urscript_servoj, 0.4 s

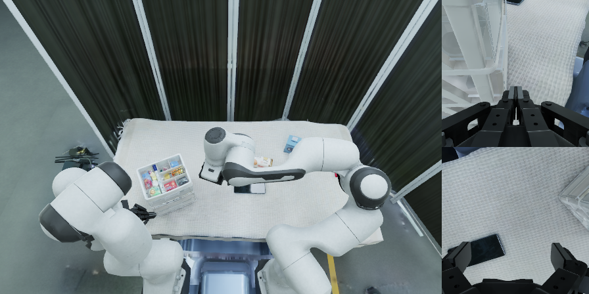R joints -60 63 110 -139 -58 97 -123, 339 15 254, 1 -1 -100, 34 94 -1, 85. L joints 2 5 52 -164 -54 115 123, 232 331 87, 32 -75 -58, -91 -40 2, 1. Camera -161 -24 1243, 56 3 -83, 3 -100 -2
servoj([-1.0390, 1.0955, 1.9259, -2.4269, -1.0116, 1.7006, -2.1404]) # right
rq_move(0) # right
servoj([0.0384, 0.0824, 0.9030, -2.8539, -0.9424, 2.0067, 2.1442]) # left
rq_move(251) # left

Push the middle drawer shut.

rq_move(1) # right
servoj([0.0315, 0.0191, 0.9048, -2.8758, -0.9389, 2.0336, 2.1082]) # left
rq_move(254) # left
